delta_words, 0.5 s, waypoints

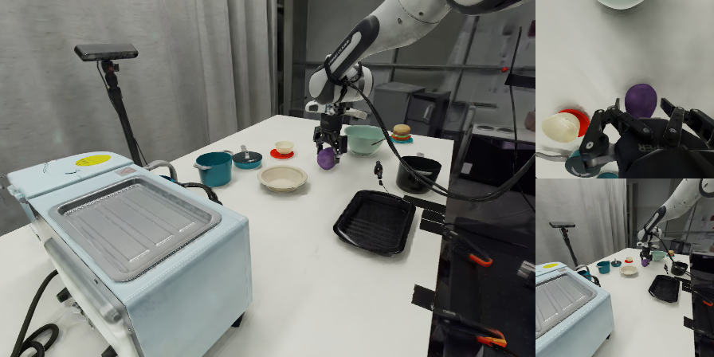R 208 395 893, -1 100 0, 48 0 -87, 88. Camera 427, -1 47 89, 100 2 0

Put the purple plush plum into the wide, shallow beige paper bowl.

R down 4 tipaway 0 close 1
